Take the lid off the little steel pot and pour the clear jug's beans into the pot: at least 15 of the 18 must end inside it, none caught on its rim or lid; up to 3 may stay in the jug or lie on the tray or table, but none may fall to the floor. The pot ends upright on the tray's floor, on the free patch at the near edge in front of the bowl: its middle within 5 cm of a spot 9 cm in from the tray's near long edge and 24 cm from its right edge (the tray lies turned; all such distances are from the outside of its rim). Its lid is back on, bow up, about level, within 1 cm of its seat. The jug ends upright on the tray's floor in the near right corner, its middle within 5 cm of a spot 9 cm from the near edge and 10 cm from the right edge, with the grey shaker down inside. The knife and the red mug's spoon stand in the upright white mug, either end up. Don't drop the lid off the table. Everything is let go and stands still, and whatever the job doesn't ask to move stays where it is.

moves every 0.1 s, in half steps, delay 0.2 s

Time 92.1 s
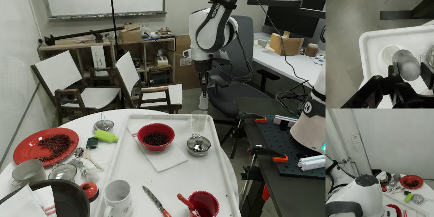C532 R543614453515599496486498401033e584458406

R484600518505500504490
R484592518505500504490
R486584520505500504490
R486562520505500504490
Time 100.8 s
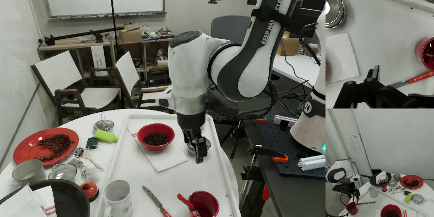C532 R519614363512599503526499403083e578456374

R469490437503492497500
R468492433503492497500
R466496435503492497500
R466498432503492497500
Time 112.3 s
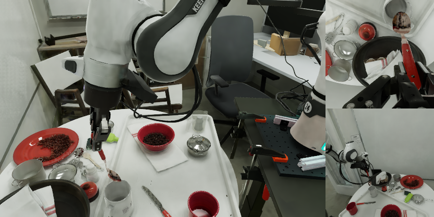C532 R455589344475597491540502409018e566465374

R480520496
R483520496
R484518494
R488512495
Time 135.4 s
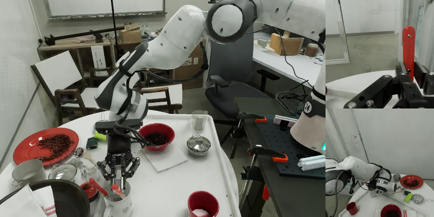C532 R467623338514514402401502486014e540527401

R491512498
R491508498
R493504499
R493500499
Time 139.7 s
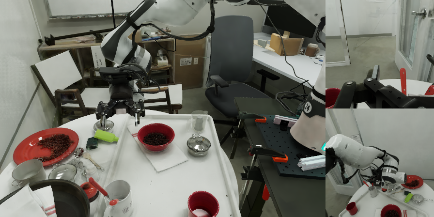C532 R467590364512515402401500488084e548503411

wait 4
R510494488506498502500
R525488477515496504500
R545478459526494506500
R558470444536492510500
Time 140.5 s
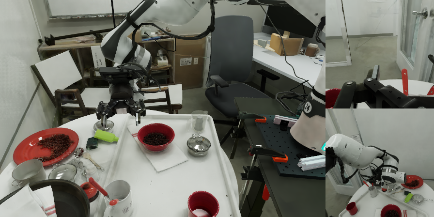C532 R468589363513515402401501487084e548501410

R550474453532494512500
R558472450537494513500
R566474453538494514500
R565480461537494513500
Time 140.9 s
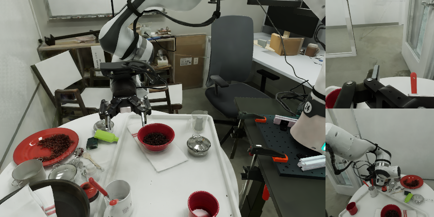C532 R474585356517526405402501482084e551489405

R570476457538494514500
R572472456541492514500
R566474462537494513500
R564472462537494513500
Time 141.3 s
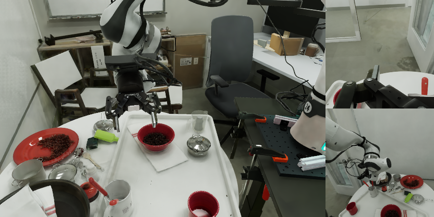C532 R482582348520542411402501478084e558475397

R557474467533496510500
R550478472532498509500
R534484482525500508500
R527486486520500507500
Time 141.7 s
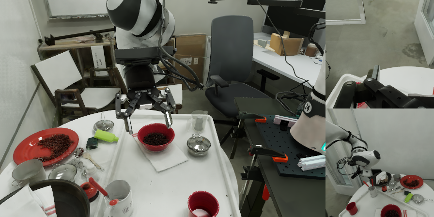C532 R491578341522556420404500473084e568464389

R520488488518500507500
R516490490516500506500
R512490489515500504500
R509490487515500504500
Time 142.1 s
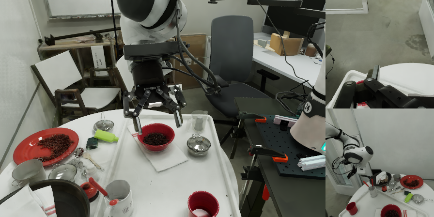C532 R496576338522563426404500472084e575458385

R506490487513500506500
R506490487512500505500
R506490487512500505500
R502492491509502505500
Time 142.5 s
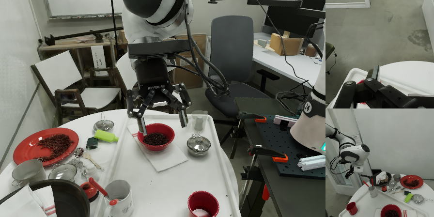C532 R499575337523567430405501470084e578456383

R497494495507502504500
R494496498505502504500
R490498499505502504500
R488498498505502504500
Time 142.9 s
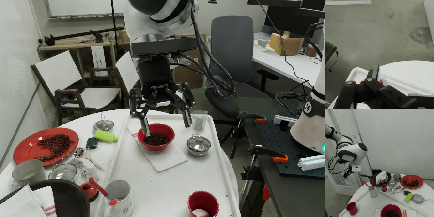C532 R501574335523569432405501470084e580455382

R488498498505502504500
R491496498
R494496498
R497498500
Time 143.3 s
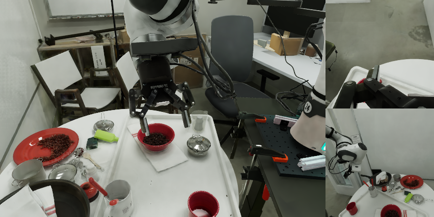C532 R500574335522570432405501470084e581455381

hold
hold
hold
hold
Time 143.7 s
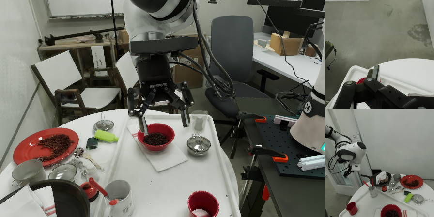C532 R499573335521571433404500470084e581454381

hold
hold
hold
hold
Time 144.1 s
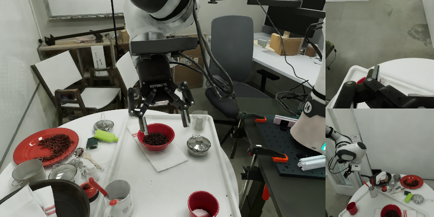C532 R500574335521571433404501471084e581454381

hold
hold
hold
hold
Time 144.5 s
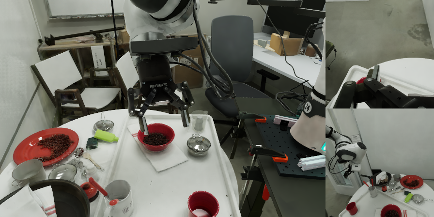C532 R500574335521571433404501471084e581454381

hold
hold
hold
hold
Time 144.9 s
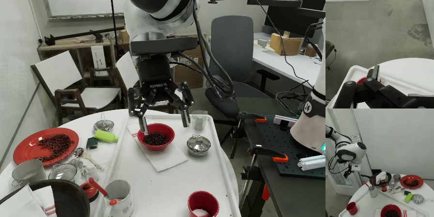C532 R500574335521571433404501471084e581454381

done
